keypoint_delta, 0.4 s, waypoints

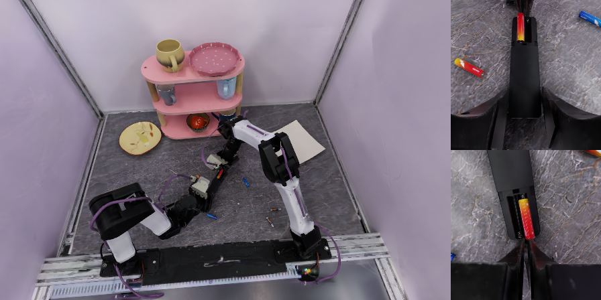R -11 907 530, -37 85 -37, -77 -6 64, 3. L -78 900 415, 47 32 82, 87 0 -49, 38. Camera 925, -1 82 57, 100 1 0

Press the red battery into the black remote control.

R497483497499490482491490487 L500499501467508516532507479
